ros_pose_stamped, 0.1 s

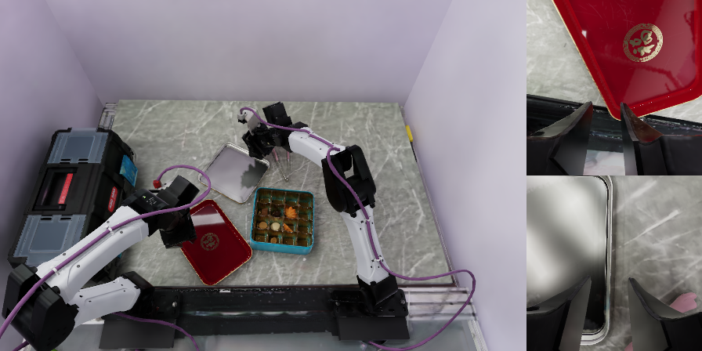R 496 9 45, 38 61 -70, 86 -51 1, 37. L 149 192 114, 26 -3 -97, 31 -94 11, 29. Camera -172 13 979, 52 -3 -86, -1 -100 3
right_pose: {position: {x: 0.4961, y: 0.0089, z: 0.0445}, orientation: {x: -0.800, y: -0.457, z: -0.341, w: 0.187}}
right_gripper: {position: 0.0370}
left_pose: {position: {x: 0.1485, y: 0.1919, z: 0.1138}, orientation: {x: 0.978, y: 0.163, z: 0.126, w: 0.036}}
left_gripper: {position: 0.0291}

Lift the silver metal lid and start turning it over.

right_pose: {position: {x: 0.4982, y: 0.0091, z: 0.0231}, orientation: {x: -0.807, y: -0.452, z: -0.329, w: 0.188}}
right_gripper: {position: 0.0356}
left_pose: {position: {x: 0.1485, y: 0.1919, z: 0.1138}, orientation: {x: 0.978, y: 0.162, z: 0.127, w: 0.036}}
left_gripper: {position: 0.0287}
